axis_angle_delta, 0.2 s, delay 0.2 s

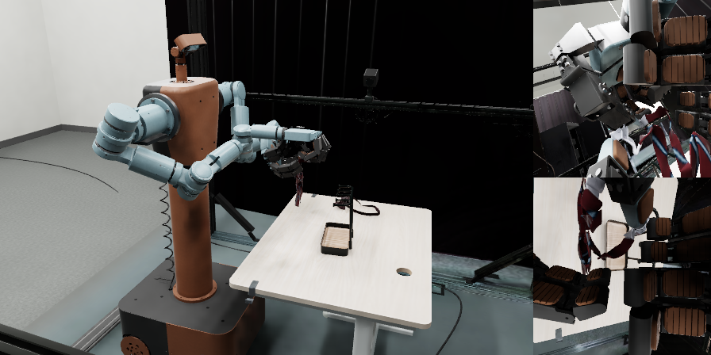R 517 -5 300, 7 1 -100, -94 33 -7, 5, tips -70 -83 98, -69 -100 104, -43 -100 95, -14 -82 62, 5 -92 53. L 460 -8 306, 93 17 33, 15 -99 7, 82, tips -76 66 113, -92 160 115, -68 172 112, -12 82 61, 8 92 53. Camera 851 -1410 766, -32 88 -34, 94 34 0

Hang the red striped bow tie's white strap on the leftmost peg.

right position: 0.0 0.0 0.1; rotation: 0.92 -0.33 -0.20 0.5; gripper: 0.3; thumb: 0.1 0.0 0.0; index: 0.0 0.0 0.0; middle: 0.0 0.0 0.0; ring: 0.0 0.0 0.0; little: 0.0 0.0 0.0
left gripper: 4.4; thumb: 0.4 0.6 -0.4; index: 0.7 -1.6 0.1; middle: 1.0 -2.3 0.1; little: 0.0 0.0 0.0
